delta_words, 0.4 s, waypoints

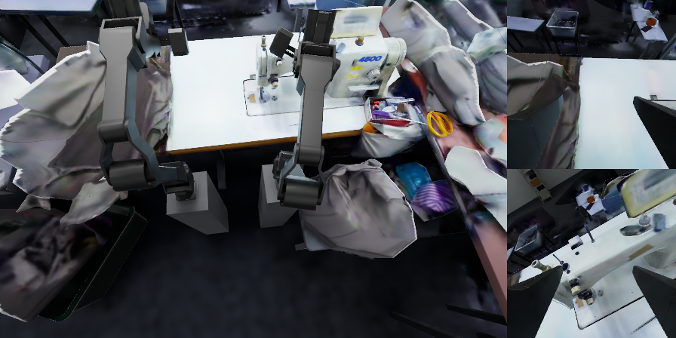R 140 502 555, 5 55 83, 91 33 -27, 86. L -270 489 564, -8 65 75, 99 0 11, 85. Camera 774, 0 93 36, 100 0 0

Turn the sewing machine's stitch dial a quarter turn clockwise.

R right 69 down 21 near 25 tipaway 10 cw 22 tipleft 17 open 1 L right 0
